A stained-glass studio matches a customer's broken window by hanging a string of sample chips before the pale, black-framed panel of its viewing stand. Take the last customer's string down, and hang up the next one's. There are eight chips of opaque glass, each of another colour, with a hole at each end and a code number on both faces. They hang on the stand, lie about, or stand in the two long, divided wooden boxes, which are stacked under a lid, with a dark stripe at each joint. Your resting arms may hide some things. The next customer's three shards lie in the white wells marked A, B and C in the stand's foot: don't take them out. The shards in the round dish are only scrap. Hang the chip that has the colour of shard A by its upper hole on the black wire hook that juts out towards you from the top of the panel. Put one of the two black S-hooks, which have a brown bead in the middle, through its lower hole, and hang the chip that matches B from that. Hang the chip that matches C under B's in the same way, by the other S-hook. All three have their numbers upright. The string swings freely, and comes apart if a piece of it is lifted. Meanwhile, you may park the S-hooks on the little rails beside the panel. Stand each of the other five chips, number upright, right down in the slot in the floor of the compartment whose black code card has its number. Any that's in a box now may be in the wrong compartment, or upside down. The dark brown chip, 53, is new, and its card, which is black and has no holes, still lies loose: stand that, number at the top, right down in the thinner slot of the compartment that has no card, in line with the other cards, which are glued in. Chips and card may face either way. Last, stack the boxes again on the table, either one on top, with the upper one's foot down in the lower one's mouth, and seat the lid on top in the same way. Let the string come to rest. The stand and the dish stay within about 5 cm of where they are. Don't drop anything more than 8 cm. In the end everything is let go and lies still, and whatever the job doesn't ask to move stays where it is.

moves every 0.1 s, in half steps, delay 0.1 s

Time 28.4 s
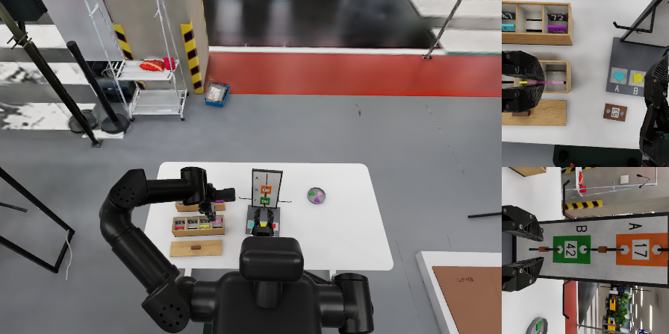C556 R518796396508517598600500492027e588771291 L461793380510599500506500400005e411674335

R502500513
R500498506
R500498503
hold
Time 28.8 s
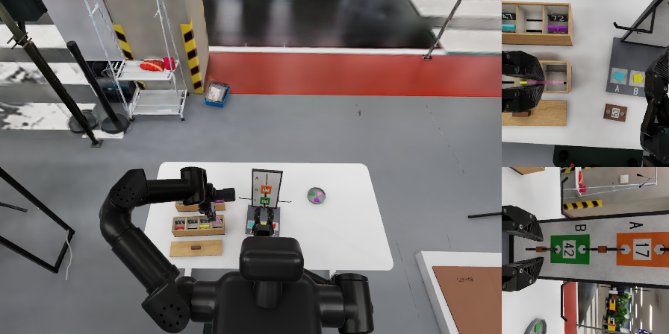C556 R518796397508517598600500492027e588771292 L461793380510599501506500400005e411674335

hold
R499500502500500500474 L497514497
R500500500500500500474 L495526493502502501496
R498500499500500500482 L497536492
R500500500500500500492 L501538493
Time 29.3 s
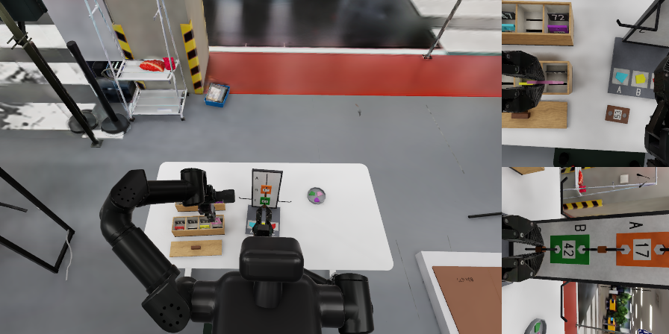C556 R518796397508517598600500492010e588771292 L461797380510599502505501400005e411676336

R500498494500500500492 L503534497
R499496489500500500492 L504528498
R499496483 L504520501
R497498482 L504514501
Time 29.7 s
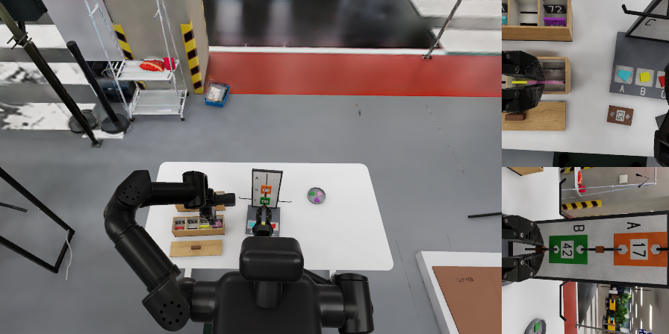C556 R518794396508517598600501492010e588771292 L461802380510600501505500400005e412679338

R499498486 L502508501
R501498487 L500506500
R501496490 L498506499
R499494492 L496508499
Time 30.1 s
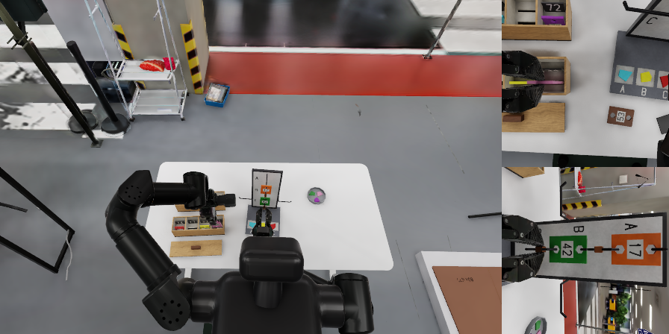C556 R518793394508517598600501492010e589771291 L461804380510599501505501400005e412680338

R500490494 L496508499
R501490493 L496508499
R499492489 L496508499
R500494484 L496510499
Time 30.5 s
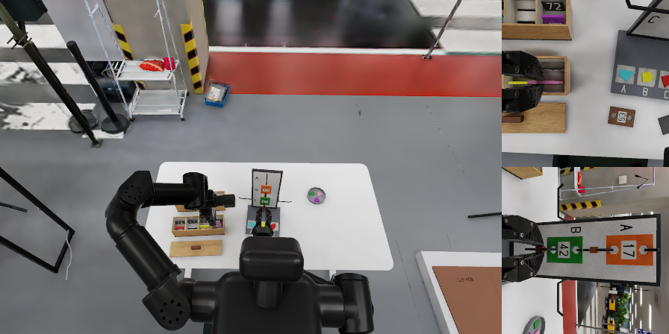C556 R518791393508517598600501492010e589770290 L460805380510599501505501400005e412680338

R499498486 L496506499
R503500487e500504479 L496504499
R506500487e503504476 L496502499
R509502484 L496502499
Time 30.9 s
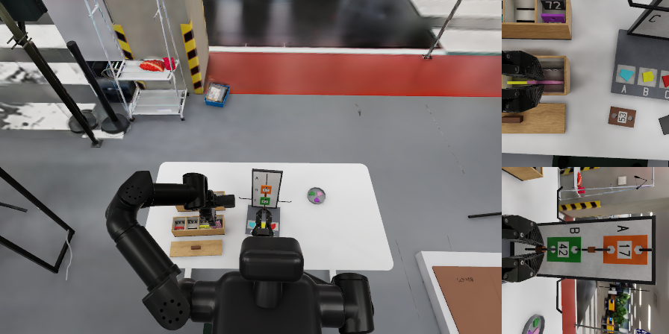C556 R518791391508517598600500492010e590771289 L460805380510599501505501400005e412681338

R507500485 L496502499
R505502491
R502502494
hold
